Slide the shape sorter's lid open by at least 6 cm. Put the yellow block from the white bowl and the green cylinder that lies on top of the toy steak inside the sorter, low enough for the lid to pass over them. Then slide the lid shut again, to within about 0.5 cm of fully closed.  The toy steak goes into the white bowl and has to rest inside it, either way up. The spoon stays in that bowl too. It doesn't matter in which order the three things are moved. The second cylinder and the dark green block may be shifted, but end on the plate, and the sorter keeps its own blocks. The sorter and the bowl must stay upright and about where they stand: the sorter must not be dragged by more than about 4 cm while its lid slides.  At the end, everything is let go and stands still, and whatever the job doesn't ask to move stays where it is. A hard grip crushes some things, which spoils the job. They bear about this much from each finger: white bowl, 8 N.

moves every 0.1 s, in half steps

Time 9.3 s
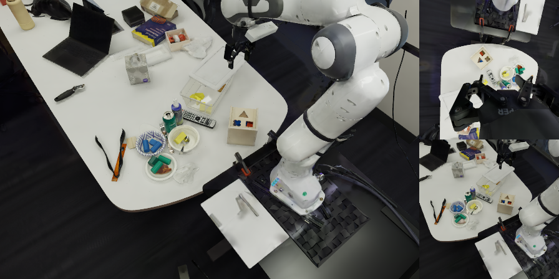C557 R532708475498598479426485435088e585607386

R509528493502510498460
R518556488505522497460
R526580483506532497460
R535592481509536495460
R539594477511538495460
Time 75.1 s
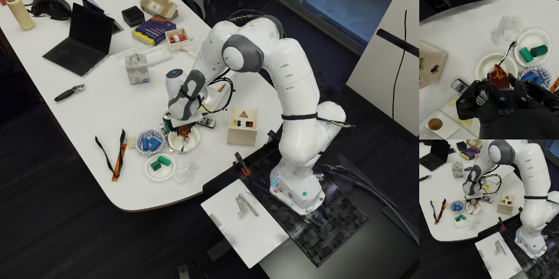C557 R473794454505599487405500467055e534640426

R504496499
R502498498
hold
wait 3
R500530500
R500560500
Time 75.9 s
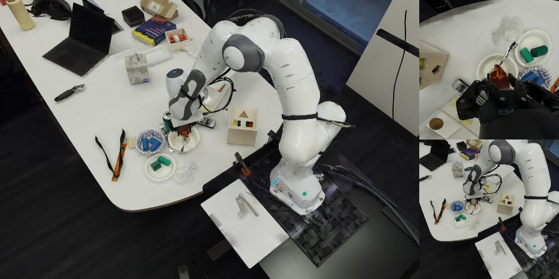C557 R473794454505599487405501468055e534640426

R498576502
R495590503
R491596507
R485584510
R482572514
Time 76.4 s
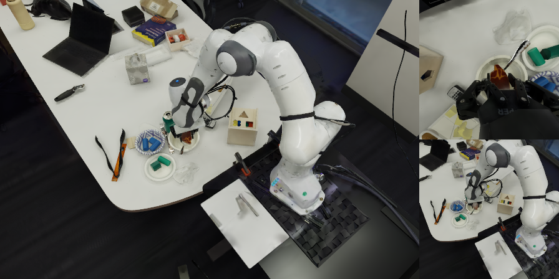C557 R475806453506599486405501468055e531647429

R482552514
R482536514
R484524512
R484518512
R486518510502496502514
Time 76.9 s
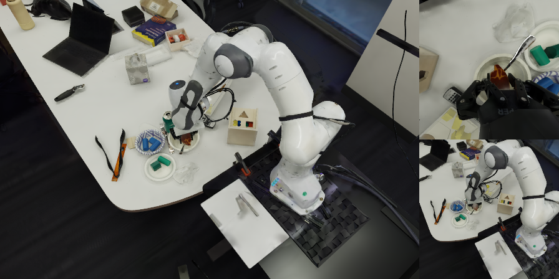C557 R474809453505599486405501468055e529650430

R486518510502496500510
R491518509502496500510
R493514507
R497510504
R499504504
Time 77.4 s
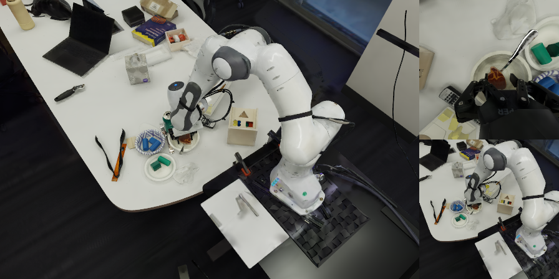C557 R473812454505599487405501468065e528652430

hold
R502496500
R502496498
R502496498
R502496498
R502454498
R502410498
R505370497502496502500
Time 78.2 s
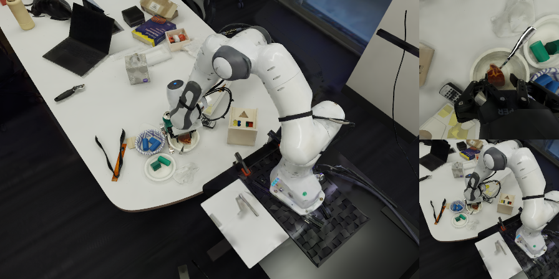C557 R471808456504599489406500467065e529650429

R514342488502490500500
R527330479504482501524
R538330473506476501524
R550334471508472503522
R561340470508470503512
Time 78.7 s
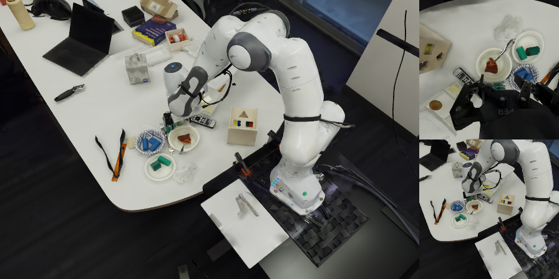C557 R470781457502600495411499455087e539631420

R569344469510468503500
R575346470510468503500
R564388474508478501500
R552430477504486499500
R539466479501494496500
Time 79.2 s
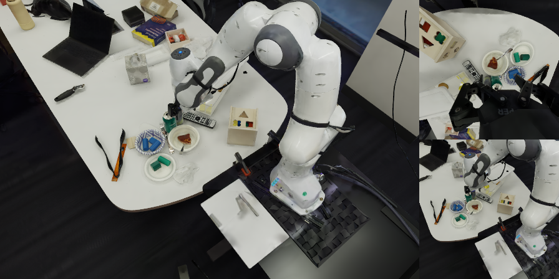C557 R477760455499600501418500442089e552617408

R528490484
R522498487
R519498491
R515494494
R510492497
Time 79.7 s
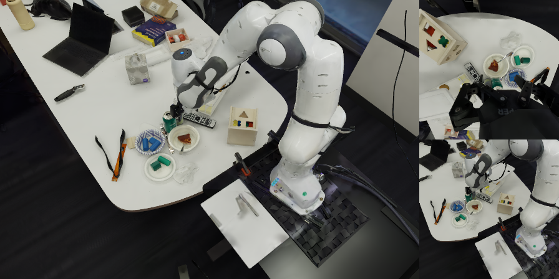C557 R480760453500600500419500441089e553616407

R504492499
R502494498
hold
hold
hold
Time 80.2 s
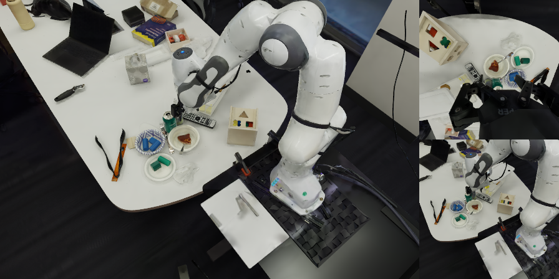C557 R480759453501600500419501441089e554616406

hold
hold
hold
hold
hold
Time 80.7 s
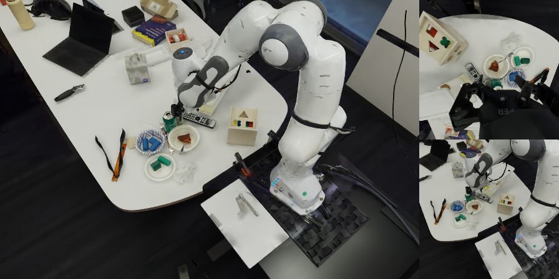C557 R480759452501600500419501441089e554616406

hold
hold
hold
hold
hold
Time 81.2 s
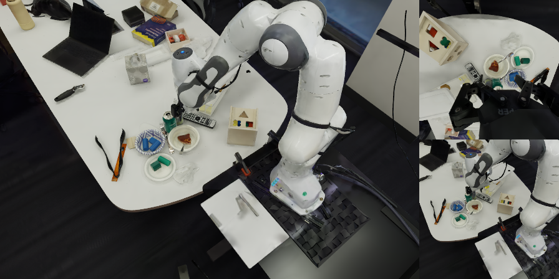C557 R480759452501600500419501441089e554616406

done
